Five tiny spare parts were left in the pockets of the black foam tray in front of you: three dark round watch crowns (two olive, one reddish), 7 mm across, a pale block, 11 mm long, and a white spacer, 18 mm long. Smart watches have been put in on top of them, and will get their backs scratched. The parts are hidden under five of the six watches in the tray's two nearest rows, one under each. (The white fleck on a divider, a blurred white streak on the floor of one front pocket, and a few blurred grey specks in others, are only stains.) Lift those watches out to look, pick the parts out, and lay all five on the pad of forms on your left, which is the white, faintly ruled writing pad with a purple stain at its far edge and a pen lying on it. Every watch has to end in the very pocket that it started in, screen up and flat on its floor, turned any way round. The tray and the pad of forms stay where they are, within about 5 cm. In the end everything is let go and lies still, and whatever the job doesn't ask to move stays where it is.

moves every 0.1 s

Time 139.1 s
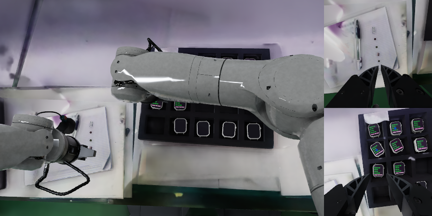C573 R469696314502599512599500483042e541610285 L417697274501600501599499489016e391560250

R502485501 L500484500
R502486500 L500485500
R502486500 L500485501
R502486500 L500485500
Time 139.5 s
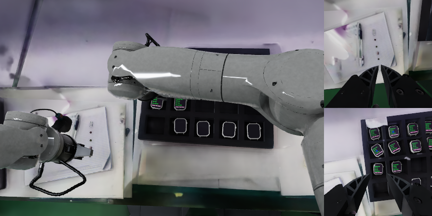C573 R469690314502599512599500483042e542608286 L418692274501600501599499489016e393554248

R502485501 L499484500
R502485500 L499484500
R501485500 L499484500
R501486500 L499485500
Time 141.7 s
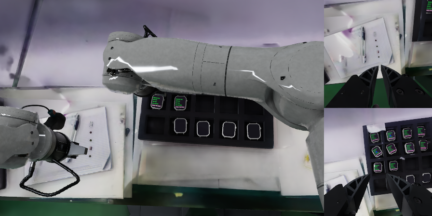C573 R470683314502599512598500482042e543604287 L417684274500600500599500488016e396547245

done
